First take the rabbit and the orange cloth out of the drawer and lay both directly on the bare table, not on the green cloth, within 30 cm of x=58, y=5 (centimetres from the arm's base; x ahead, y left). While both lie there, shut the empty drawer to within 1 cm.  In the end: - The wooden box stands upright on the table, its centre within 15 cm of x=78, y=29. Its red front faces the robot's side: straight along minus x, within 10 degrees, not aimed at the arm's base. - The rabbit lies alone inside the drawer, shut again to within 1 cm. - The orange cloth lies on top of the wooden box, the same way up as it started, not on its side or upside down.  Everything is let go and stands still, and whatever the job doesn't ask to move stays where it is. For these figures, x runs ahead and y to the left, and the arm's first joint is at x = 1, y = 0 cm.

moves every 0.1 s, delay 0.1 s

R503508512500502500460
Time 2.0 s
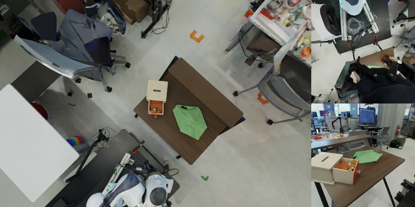C583 R495786189490599507452490587089e410694110

R505516525499504499460
R510531548499508499462
R513543567498512499471
R516552581497514499481
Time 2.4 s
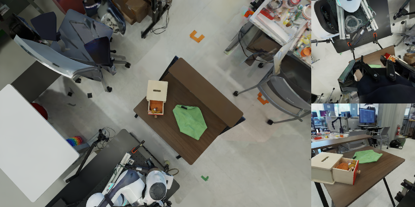C583 R497790195493599507456491589063e415692115

R518556588497515500490
R521557592497515501500
R522557594498516501500
R524557595498516501500
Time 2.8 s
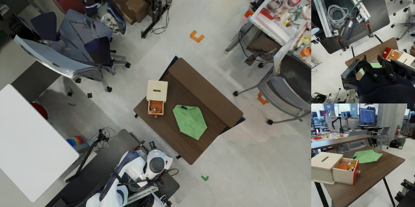C583 R500806217496600505468494595048e432687133

R525557595497516500500
R526557594497516500500
R526558595497516499500
R525556593498515499500
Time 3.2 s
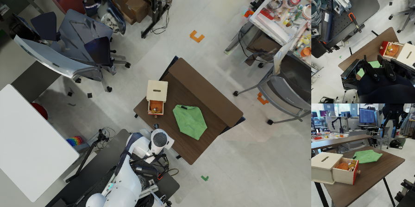C583 R505821241497600503483497599048e452692155

R525555590498515498500
R524548579498513498500
R523542569498512498500
R521531553498509498500
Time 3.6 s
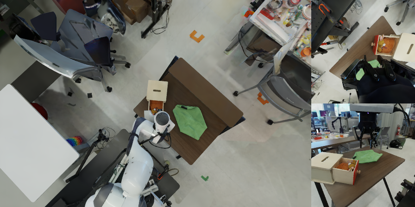C583 R509836264498600501497499600048e466704174

R518521539498507498500
R514510524498504498500
R511502513498503498500
R509498506
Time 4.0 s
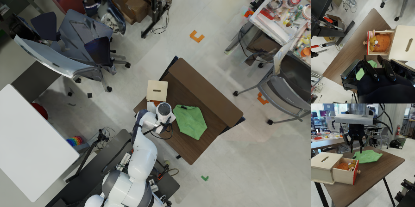C583 R512844275498600501503499600048e471714184

R507496502
R506496501
R505497500
R504498501
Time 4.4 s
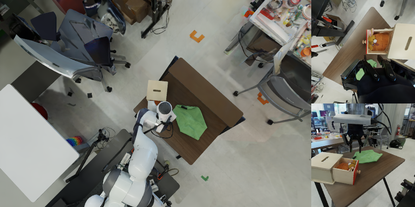C583 R513844276499600501504499600048e471715184

R502499501
hold
hold
hold
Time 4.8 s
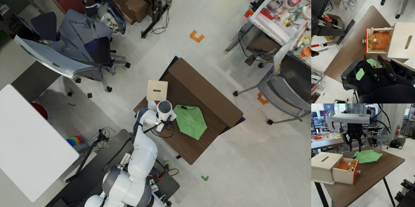C583 R513843277500600499504501600048e471715185

hold
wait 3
R489505503
R477512506
R465518509
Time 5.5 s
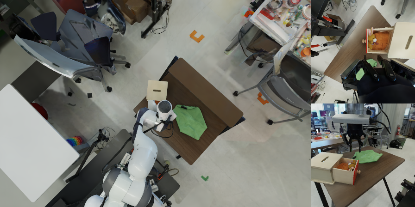C583 R513844277500600499504501600048e470716186

R457523511
R463521510
R471517507
R485510503
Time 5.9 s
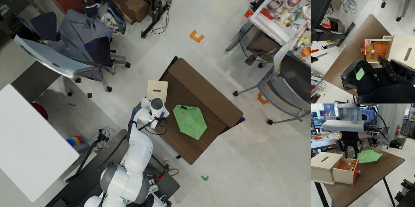C583 R501849280499600498504503600048e468717189

R495505499
R500502498
R502501497
R500500498
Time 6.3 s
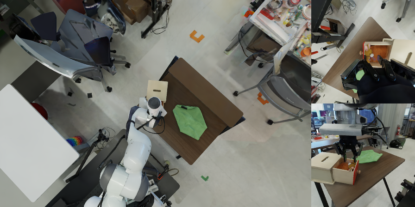C583 R499851281499600497504503600048e467718190

R499500498
R499500498
R499499497
R499498497
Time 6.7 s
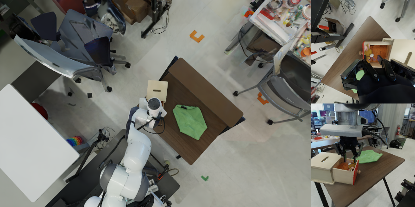C583 R499852281500600499504501600048e467718190

R500497497
R500496498
R500496499
R500498499
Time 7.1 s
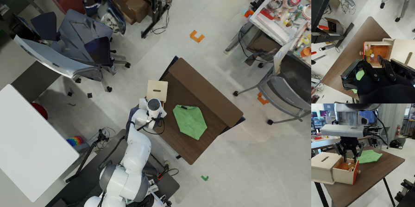C583 R499852281500600500504500600048e467718190

hold
hold
hold
hold
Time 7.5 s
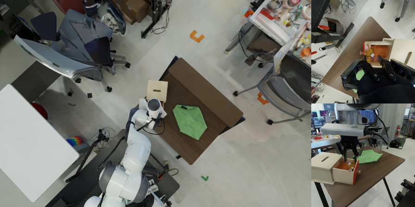C583 R499851280500600500504500600048e467717189

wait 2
R500507501
R500513501
R500518501
R501523503
R502520508
R503516513
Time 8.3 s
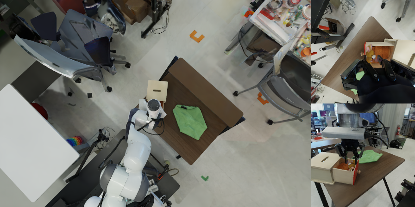C583 R498854280500600499504501600048e467718190

R504511518
R504507522
R503509521
R502513518
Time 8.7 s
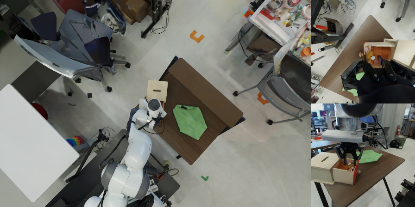C583 R498856282500600500504500600048e468721192

R502517513
R502519510
R503516509
R503512509
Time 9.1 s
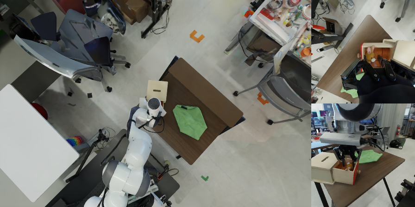C583 R498859283499600500504500600048e469723193

R503509508
R503508507
R503507505500500499460
R503507503500500499460
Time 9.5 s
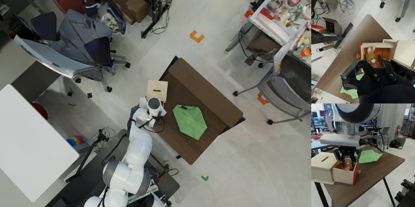C583 R498860284499600500504500600047e469724194

R502507503500500499460
R502505504500500499464
R502504505501500499473
R501503505501500499475
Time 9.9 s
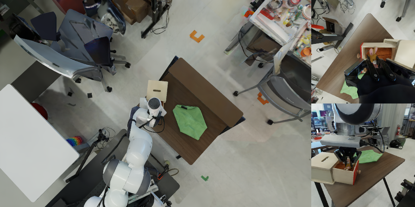C583 R499861283499600499505501600025e469724194

R501503505501500499475
R501503505500500499475
R501503504
R501503504
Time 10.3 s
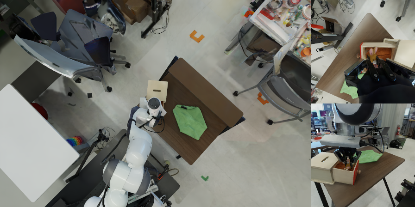C583 R499861283500600499505501600025e469724194

R500503503
R500503502
R500502501
R499502500
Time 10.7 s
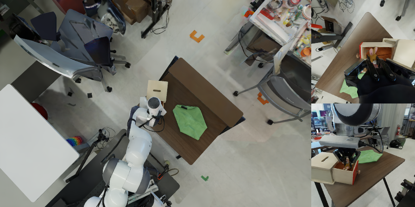C583 R499861284501600500505500600025e468725195

R499502499
R499502498
R499502498
R499502498
R499502498
R499499493
R498496488
R498492484
R498488480
R498483480
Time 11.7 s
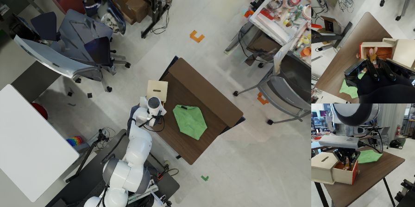C583 R499861285501600500505500600025e468725195

R498478481
R498463486
R499449491
R512445476500493501490
